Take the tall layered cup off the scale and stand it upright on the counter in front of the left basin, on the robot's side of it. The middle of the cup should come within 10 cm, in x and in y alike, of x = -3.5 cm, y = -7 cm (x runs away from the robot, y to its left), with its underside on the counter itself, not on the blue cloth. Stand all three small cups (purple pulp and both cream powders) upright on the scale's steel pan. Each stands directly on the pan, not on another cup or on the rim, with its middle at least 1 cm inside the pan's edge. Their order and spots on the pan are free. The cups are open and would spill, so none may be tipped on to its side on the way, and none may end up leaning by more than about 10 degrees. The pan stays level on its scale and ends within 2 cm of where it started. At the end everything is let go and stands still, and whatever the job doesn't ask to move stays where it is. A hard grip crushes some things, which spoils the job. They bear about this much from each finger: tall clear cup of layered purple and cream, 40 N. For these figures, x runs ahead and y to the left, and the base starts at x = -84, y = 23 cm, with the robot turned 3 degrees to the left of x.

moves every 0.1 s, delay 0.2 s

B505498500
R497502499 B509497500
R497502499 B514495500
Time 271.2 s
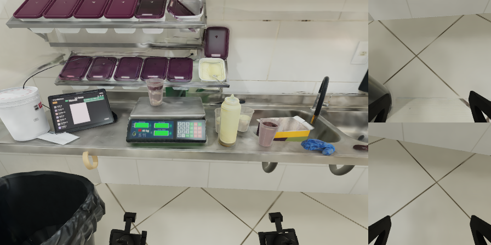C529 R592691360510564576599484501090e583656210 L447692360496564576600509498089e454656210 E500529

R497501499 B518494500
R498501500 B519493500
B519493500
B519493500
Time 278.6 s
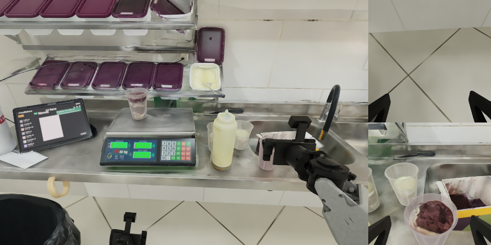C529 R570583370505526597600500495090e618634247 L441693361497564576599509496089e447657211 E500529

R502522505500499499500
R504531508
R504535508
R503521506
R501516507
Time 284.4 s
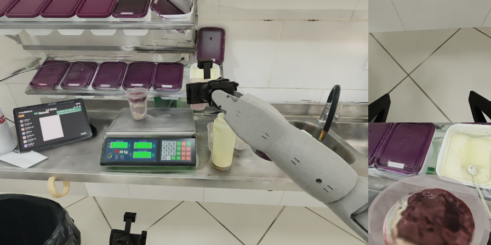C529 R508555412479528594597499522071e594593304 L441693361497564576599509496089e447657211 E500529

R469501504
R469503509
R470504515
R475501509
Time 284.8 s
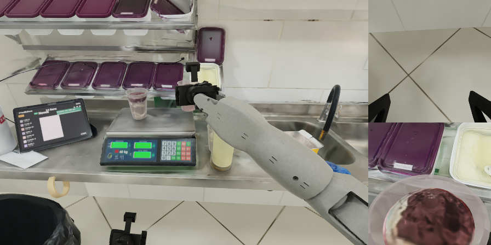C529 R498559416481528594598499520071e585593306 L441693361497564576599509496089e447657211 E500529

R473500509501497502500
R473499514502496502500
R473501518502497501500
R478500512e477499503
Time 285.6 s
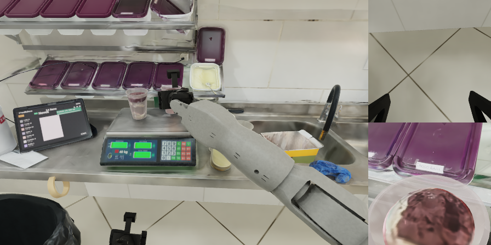C529 R481567427475528593597499526071e570592309 L441693361497564576599509496089e447657211 E500529

R491493506502499501500
R491492502502498501500
R493495501502498501500
R495497502
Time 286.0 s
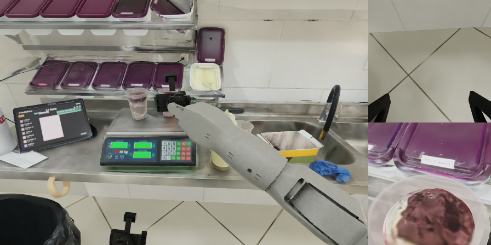C529 R478571430474528592596499527071e568591309 L441693361497564576599509496089e447657211 E500529

R496499502
R495501501
R494500500
R496499500
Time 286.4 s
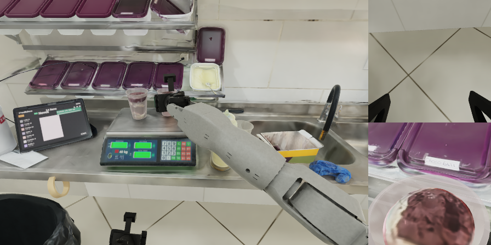C529 R477571431473527592596499528071e567591310 L441693361497564576599509496089e447657211 E500529

R496499499
R496498499
R497498499
R497499499
R497499499
R497499499
R498499499
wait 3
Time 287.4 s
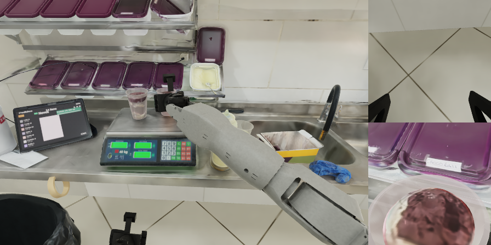C529 R477571431473526593596500528071e566591310 L441693361497564576599509496089e447657211 E500529

R500500500500499500520
R500500500500499500520
R502500500500500500513
R503500501
R502501501
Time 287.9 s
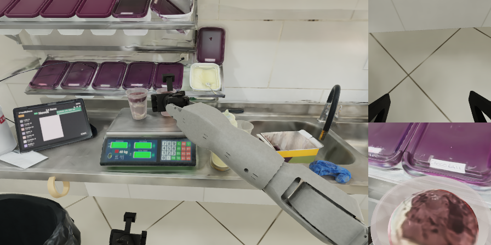C529 R476571431471526592595500530089e567591310 L441693361497564576599509496089e447657211 E500529

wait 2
R506500487
R513499475
R515498468
R519499472
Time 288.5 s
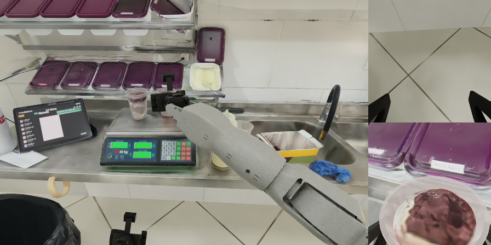C529 R476569427471525592595500530089e568592309 L441693361497564576599509496089e447657211 E500529

R522486472500499500500
R524475471500497500500e526508493
R536469475500496500500e533503493
R545470480500496500500
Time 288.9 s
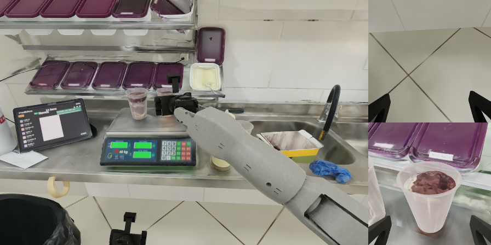C529 R482566415469526592595500532089e578597306 L441693361497564576599509496089e447657211 E500529

R546478489
R542484496500499499500
R536486497e537485495
R520491496e529483498
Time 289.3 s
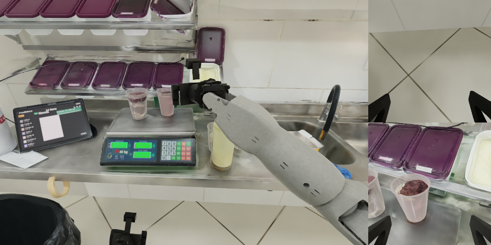C529 R498553408466525591594500535089e591596304 L441693361497564576599509496089e447657211 E500529

R525486498501499499500
R531482498
R538483496501498500500
R529490499e530483493
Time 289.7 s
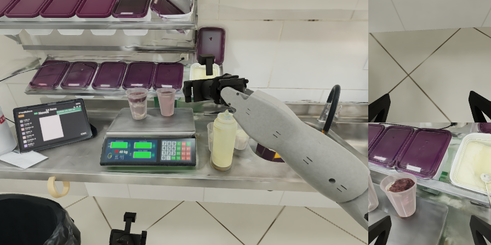C529 R506550406463526589592500538089e602591302 L441693361497564576599509496089e447657211 E500529

R528494498e532481491
R532491495500499499500
R538487494
R531492498
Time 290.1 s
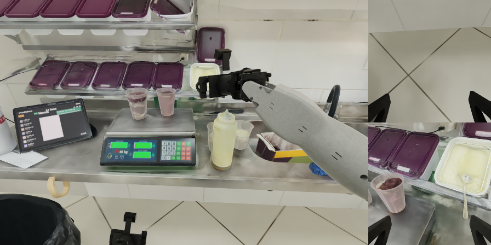C529 R517546405461526588592500540089e613586299 L441693361497564576599509496089e447657211 E500529

R530499498e528486486
R530501495500498500500e533485483
R539499493
R537493499
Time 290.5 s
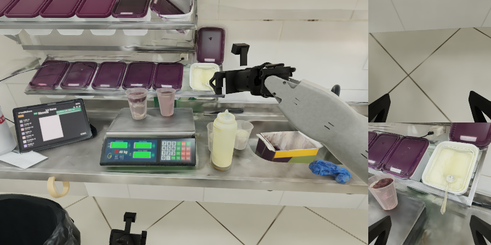C529 R527544403459526588591501542089e622582294 L441693361497564576599509497089e447657211 E500529

R531505499
R526515496e523496480
R531522495e526497476
R536525499499503499500
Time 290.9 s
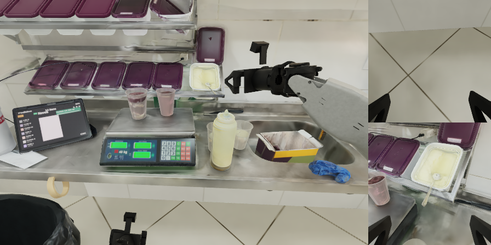C529 R540542401459524588591500542089e633579287 L441693361497564576599509496089e447657211 E500529

R532527500500504499500
R524534499500503499500
R513525498
R510529499498502500500
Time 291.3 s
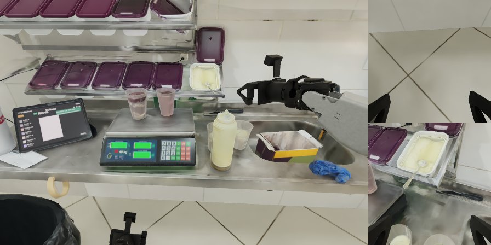C529 R552551401462524589592500539089e640580279 L441693361497564576599509496089e447657211 E500529

R510530500500503500500
R512536500500504499500
R510528500499503499500
R505528499499502500500
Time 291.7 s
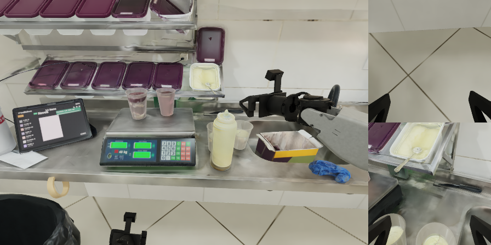C529 R556564400465524591593500536089e643584274 L441693361497564576599509496089e447657211 E500529

R503525500500502500500
R503526500500503499500
R503525500e497515495
R502521500500502500500e497514495
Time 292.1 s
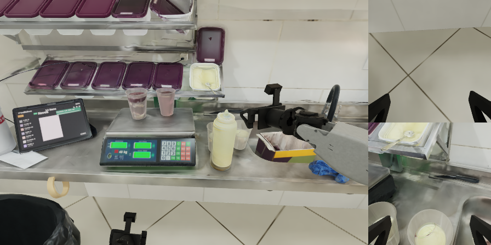C529 R557572400467525591594500534089e644587271 L441693361497564576599509496089e447657211 E500529

R499518500
R497513500
R498509501
R499509501
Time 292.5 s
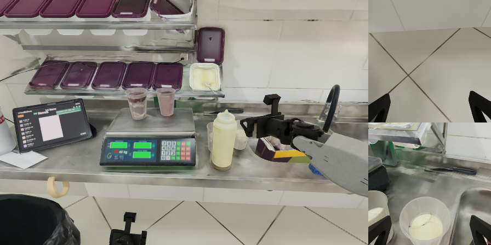C529 R558580400470525592595500531089e643590269 L441693361497564576599509496089e447657211 E500529

R499509502
R497510501
R497509501
R498506500
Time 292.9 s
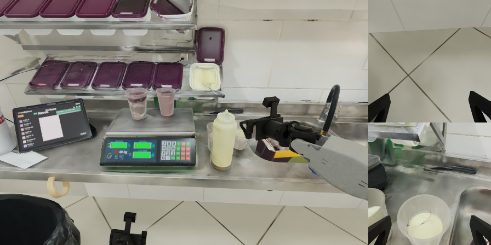C529 R559582401471525592595500530089e643591269 L441693361497564576599509496089e447657211 E500529

R499503500
R499502500
hold
hold
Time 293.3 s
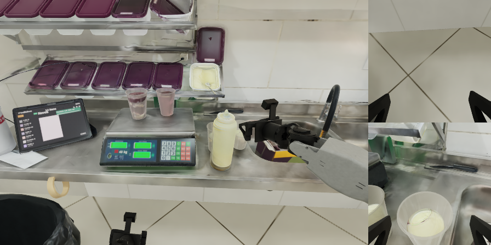C529 R558584401470525592595500531089e643592269 L441693361497564576599509496089e447657211 E500529

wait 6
R497509499499501500500
R494519498
R492528502499501499500
R493530506
R497518505
R498511507
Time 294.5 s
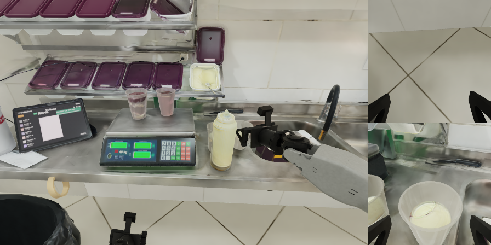C529 R556592401471526592595499530089e641595269 L441693361497564576599509496089e447657211 E500529

R498509510
R497510511
R496508507
R497504506e492507503
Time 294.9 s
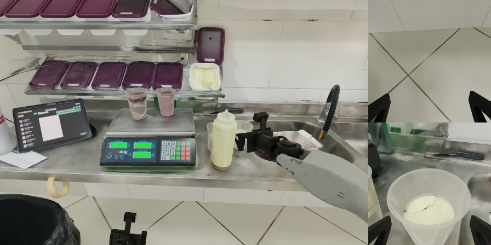C529 R555598405472526592596499529089e639597270 L441693361497564576599509496089e447657211 E500529

R498501507e493507504
R498504507
R497504507
R498502507
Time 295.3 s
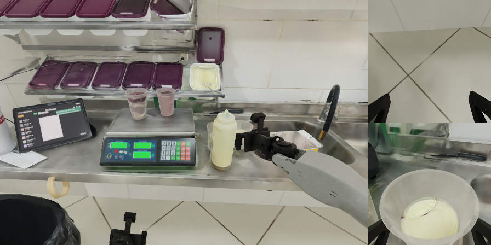C529 R554600408472525592596499529089e636600272 L441693361497564576599509496089e447657211 E500529

R498501507
R498499504500500500495
R499498502500501500495
R500498500500500500492
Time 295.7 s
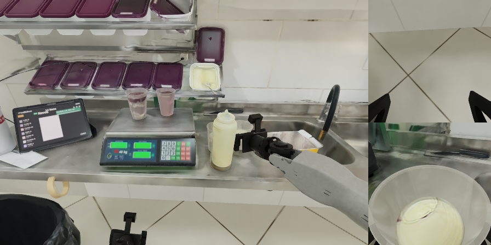C529 R554602410472526592596500529089e634600273 L441693361497564576599509496089e447657211 E500529

R500498500500500500492
R501498501500500500492
R501498501500500500492
R501498500500500500492
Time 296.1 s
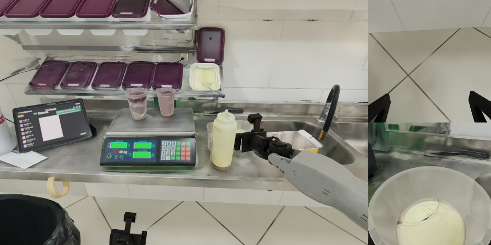C529 R553602410472526592596500529075e634600274 L441693361497564576599509496089e447657211 E500529

R501499500500500500492
R501499500500500500492
R500500500500500500495
R500500500500500500495
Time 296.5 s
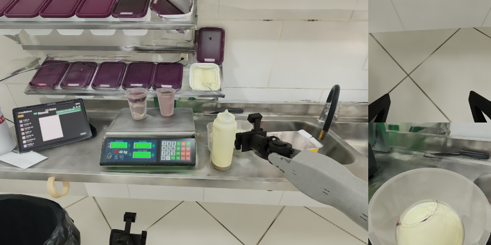C529 R553601410472526592596500529070e634600274 L441693361497564576599509496089e447657211 E500529

R501500500500500500506
hold
hold
hold
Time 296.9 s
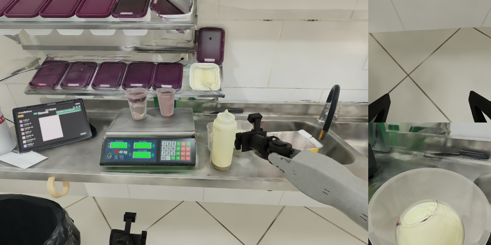C529 R553601410472526592596500529070e634600274 L441693361497564576599509496089e447657211 E500529

R501486500
R503472500
R504452501501497500500
R507435503503496501500
R504427504503497501500
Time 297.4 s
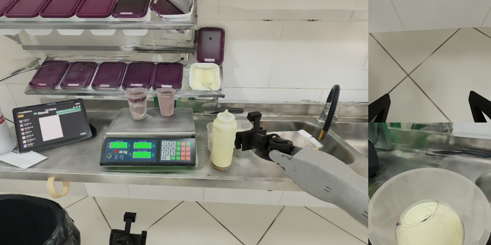C529 R552599409470529591595500531070e634598275 L441693361497564576599509496089e447657211 E500529

R498428504503498500500e494486515
R486435501502497500500e487490520
R476439500502497501500
R468443498
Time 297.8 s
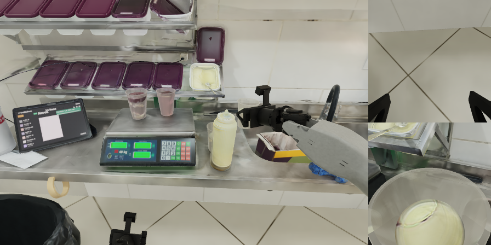C529 R555570411467527590594499535070e634591280 L441693361497564576599509496089e447657211 E500529

R466442497
R462442496503502502500
R457446494503503502500
R452466494502504501500e468487527
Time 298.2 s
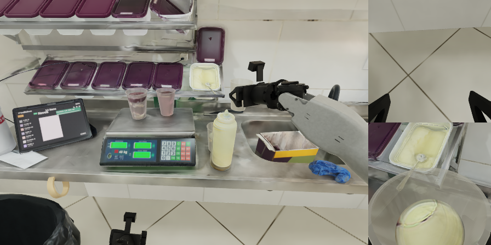C529 R544554410466528590594499535070e627587288 L441693361497564576599509496089e447657211 E500529

R451481494501504501500e469489524
R460486496501506501500
R463494500501507502500
R462504503501508501500
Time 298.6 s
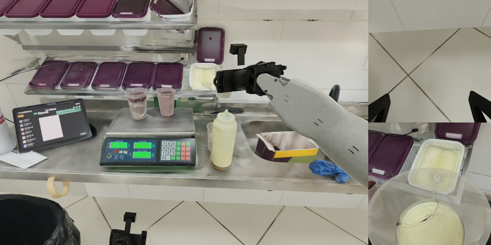C529 R529544409473528592596499528070e615583298 L441693361497564576599509496089e447657211 E500529

R464510503501508501500e467503514
R467516505501508501500e469505511
R472518508501508501500
R475519510501509501500
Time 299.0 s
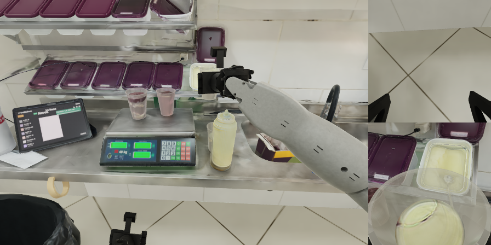C529 R516548410484527595599499516070e602586304 L441693361497564576599509496089e447657211 E500529

R481514506501506501500
R478525506499507502500e429557489
R470539507498508501500e424553485
R468541508498508501500e425544483
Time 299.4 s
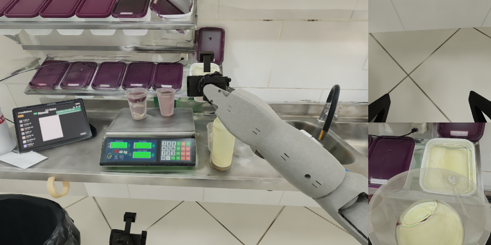C529 R511550414494524597600499506070e587594305 L441693361497564576599509496089e447657211 E500529

R472533506498506501500e440532485
R477527505499505501500e454522488
R481520503499504502500
R486514502500503501500
